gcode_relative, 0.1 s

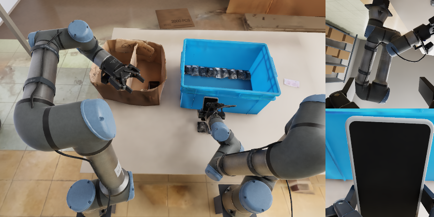R 470 -246 102, 76 -9 -64, -7 -100 5, 82. L 403 136 398, -54 -79 -28, 84 -48 -25, 87. Camera -99 43 1022, 53 -2 -85, 0 -100 2

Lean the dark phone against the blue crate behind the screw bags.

T1 G91 G1 X-1.0 Y0.0 Z1.2 A0.0 B0.0 C0.0 S41.9
T2 G91 G1 X0.0 Y0.0 Z0.0 A0.0 B0.0 C0.0 S87.6
